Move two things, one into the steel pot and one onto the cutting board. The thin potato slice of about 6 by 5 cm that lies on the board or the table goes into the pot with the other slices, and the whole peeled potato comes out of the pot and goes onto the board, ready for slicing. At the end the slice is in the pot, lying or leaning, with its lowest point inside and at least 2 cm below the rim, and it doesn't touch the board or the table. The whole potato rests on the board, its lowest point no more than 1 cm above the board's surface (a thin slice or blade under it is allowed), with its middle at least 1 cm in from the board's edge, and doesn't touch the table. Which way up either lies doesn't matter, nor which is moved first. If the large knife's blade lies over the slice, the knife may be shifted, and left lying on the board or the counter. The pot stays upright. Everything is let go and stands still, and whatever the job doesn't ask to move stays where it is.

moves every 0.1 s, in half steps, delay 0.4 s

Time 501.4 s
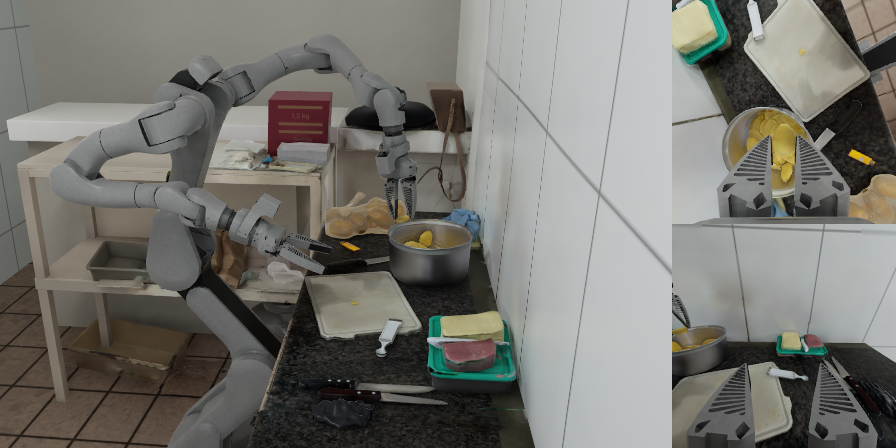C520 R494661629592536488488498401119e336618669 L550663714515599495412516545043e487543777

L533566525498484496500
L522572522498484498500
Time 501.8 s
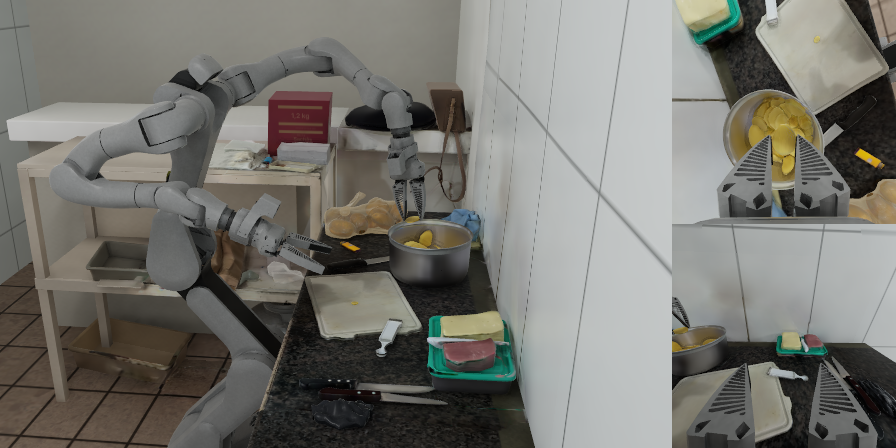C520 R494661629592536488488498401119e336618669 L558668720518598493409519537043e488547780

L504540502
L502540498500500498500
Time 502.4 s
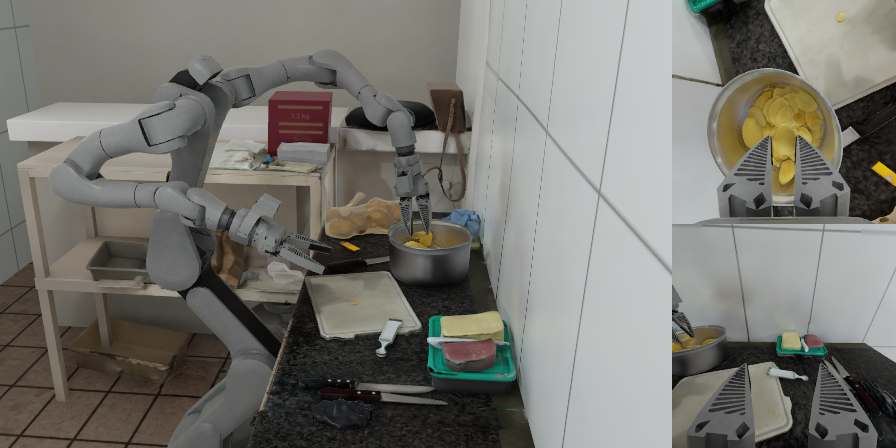C520 R494661629592536488488498401119e336618669 L562682723520598493406521529043e491556779

L504518502e504520502
L504516502
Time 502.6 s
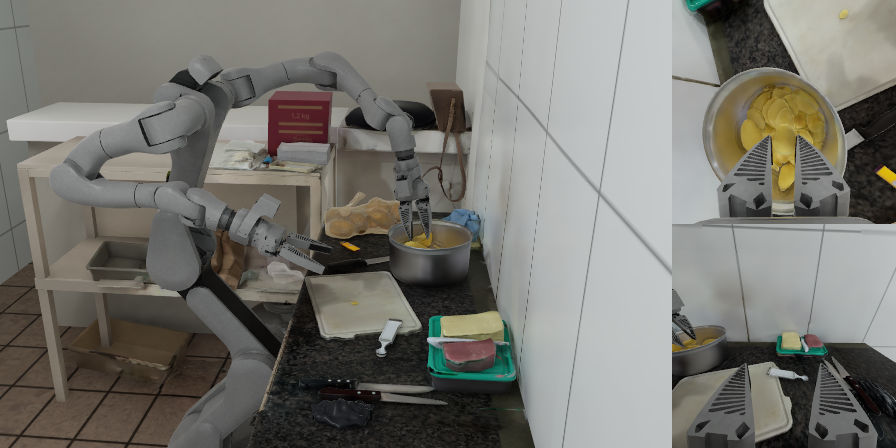C520 R494661629592536488488498401119e336618669 L562684723519598493406521529043e492557779

L500516504
L503516506502498500500
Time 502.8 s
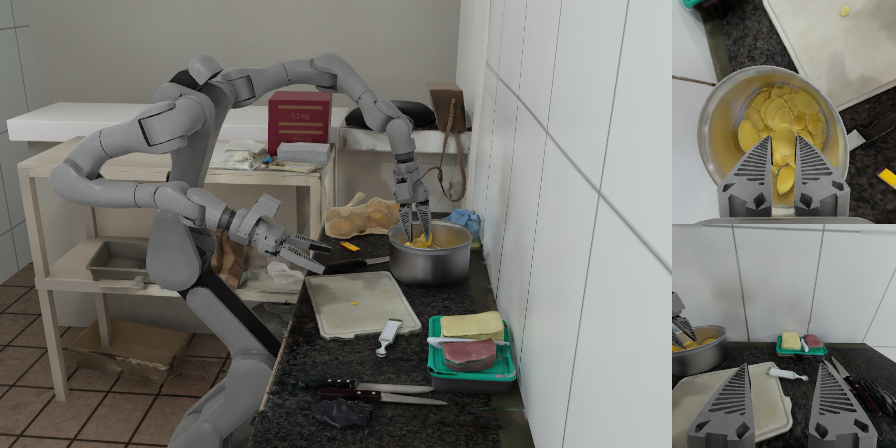C520 R494661629592536488488498401119e336618669 L562685723519598493406521528043e492558779

L504512504
L504506500
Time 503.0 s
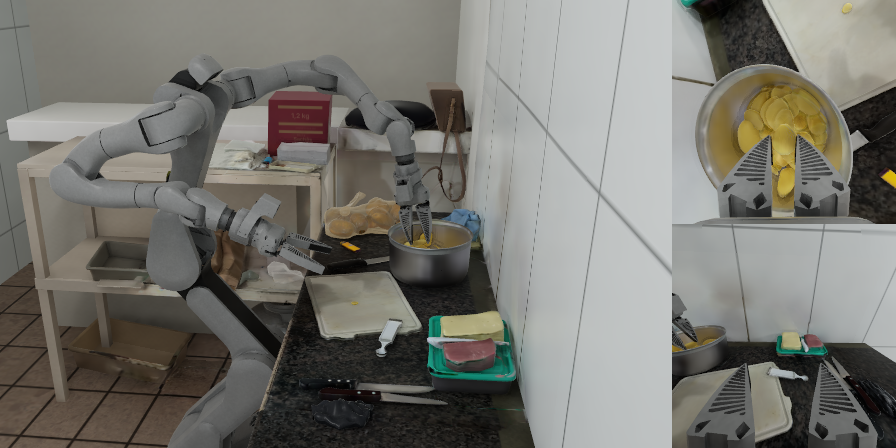C520 R494661629592536488488498401119e336618669 L562687722520598493407521529043e492559779

L506502497
L506500499
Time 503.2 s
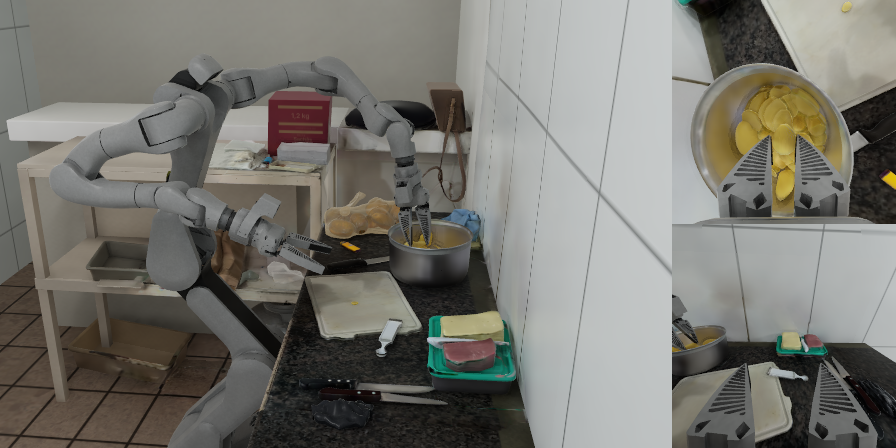C520 R494661629592536488488498401119e336618669 L562688723519598493406520528043e493560779

L504500500
hold
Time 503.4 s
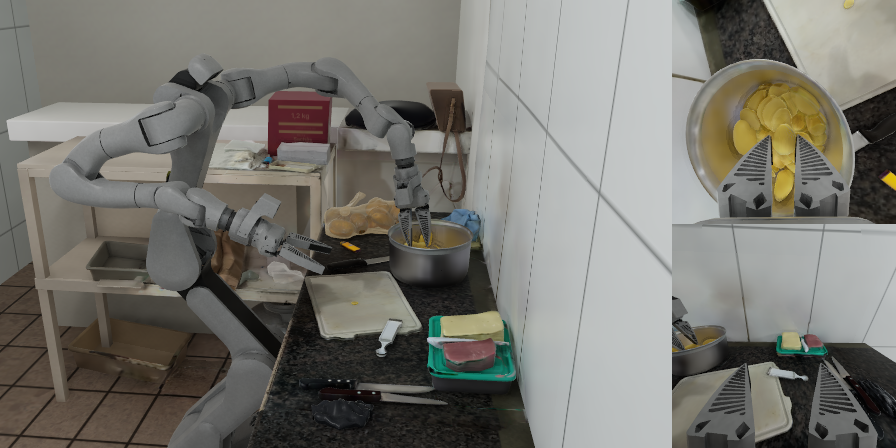C520 R494661629592536488488498401119e336618669 L562689723519598494406520528043e493561778

hold
hold
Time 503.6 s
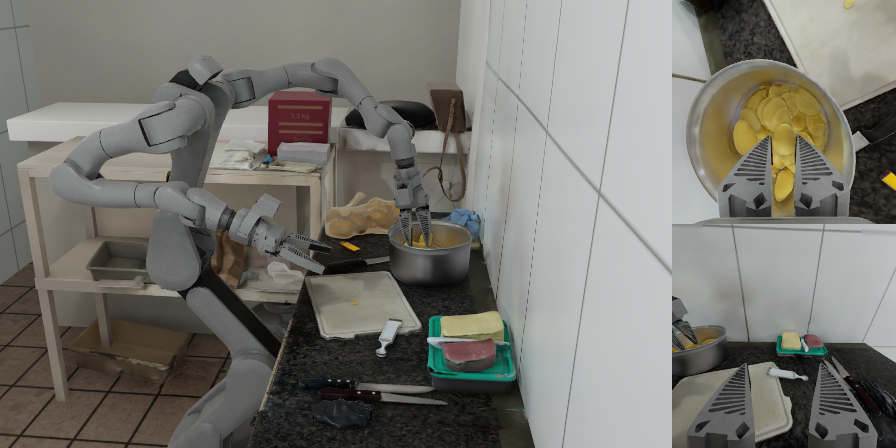C520 R494661629592536488488498401119e336618669 L562689723519598494406520528043e493561778

hold
hold
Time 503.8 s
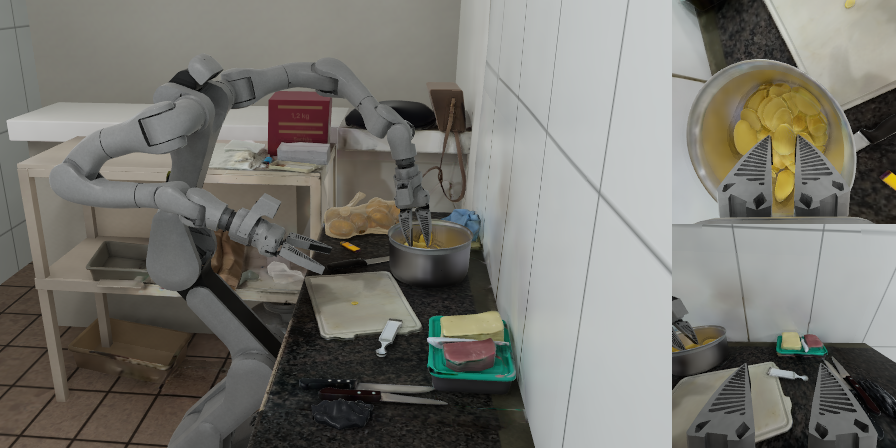C520 R494661629592536488488498401119e336618669 L562689723519598494406520528043e493561778

L500500500500500500515
L500500500500500500515
